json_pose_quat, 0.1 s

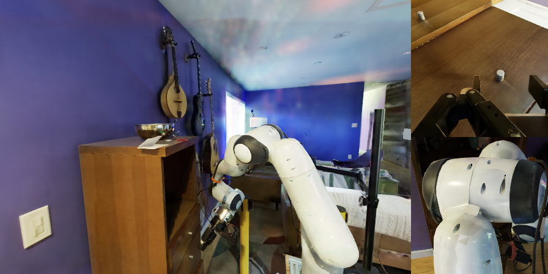R 481 -78 56, 42 67 -61, -9 70 71, 60. Camera 134 599 694, 41 -91 -11, -91 -40 -3
{"arm": {"position": [0.481, -0.078, 0.056], "rotation": [0.215, 0.043, 0.897, 0.384], "gripper": 0.060}}

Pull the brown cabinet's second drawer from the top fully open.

{"arm": {"position": [0.482, -0.077, 0.055], "rotation": [0.216, 0.041, 0.897, 0.383]}}
